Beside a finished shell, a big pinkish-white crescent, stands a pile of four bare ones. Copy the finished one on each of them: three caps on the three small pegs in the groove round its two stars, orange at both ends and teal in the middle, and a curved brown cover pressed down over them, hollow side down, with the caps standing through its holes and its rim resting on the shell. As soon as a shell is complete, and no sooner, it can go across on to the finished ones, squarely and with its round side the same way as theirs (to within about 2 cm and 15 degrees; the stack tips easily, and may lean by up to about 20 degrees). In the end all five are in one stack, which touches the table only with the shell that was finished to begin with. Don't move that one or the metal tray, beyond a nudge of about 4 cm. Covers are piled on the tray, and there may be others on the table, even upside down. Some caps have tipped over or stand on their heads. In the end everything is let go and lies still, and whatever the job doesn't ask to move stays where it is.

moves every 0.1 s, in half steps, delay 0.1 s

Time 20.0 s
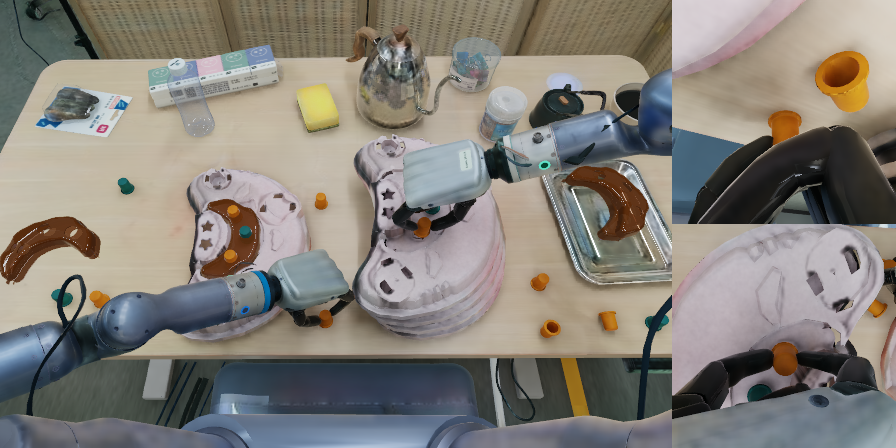C559 R530641332497598482400496496017e597578284 L492673310524588459587500550017e403596260

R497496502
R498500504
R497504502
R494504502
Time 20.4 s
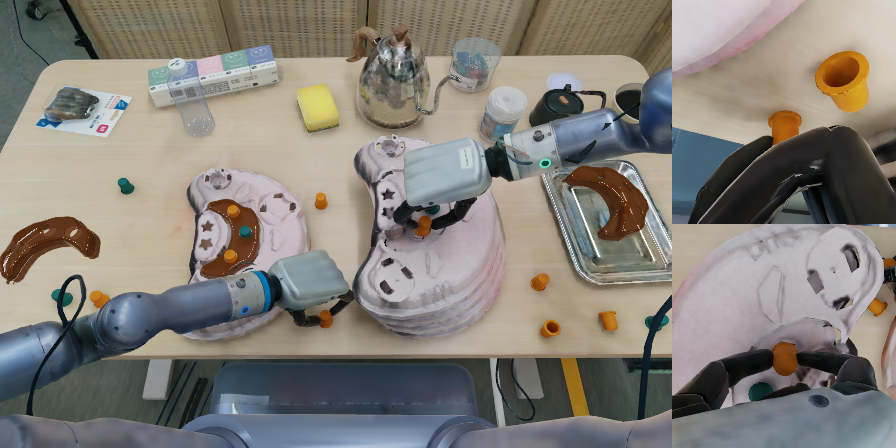C559 R530641332497598482400496496017e597578285 L492673310524588459587500550017e403596260

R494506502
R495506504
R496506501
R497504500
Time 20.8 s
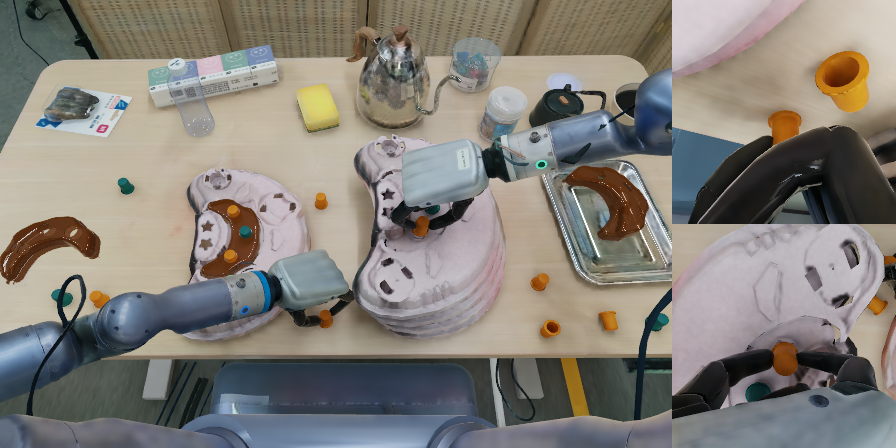C559 R529642333496598482400496496017e597578285 L492673310524588459587500550017e403596260

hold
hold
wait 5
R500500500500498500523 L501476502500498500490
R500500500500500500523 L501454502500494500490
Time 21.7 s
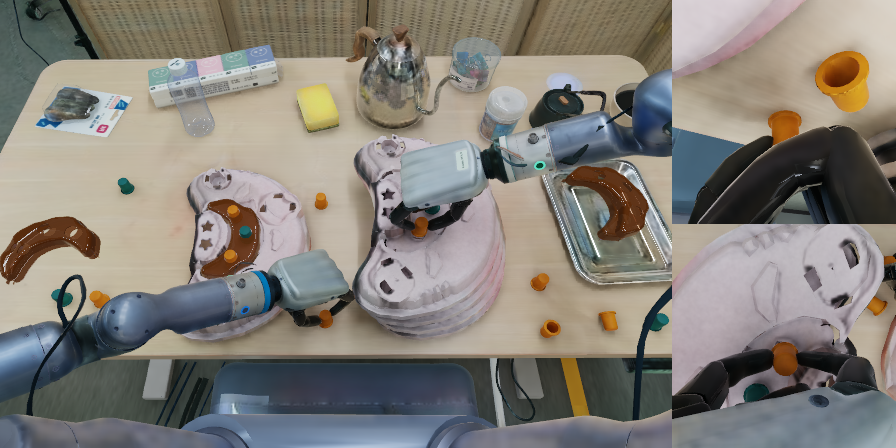C559 R529643332497598482400496496018e596578285 L492673309525587458586500551017e403594264

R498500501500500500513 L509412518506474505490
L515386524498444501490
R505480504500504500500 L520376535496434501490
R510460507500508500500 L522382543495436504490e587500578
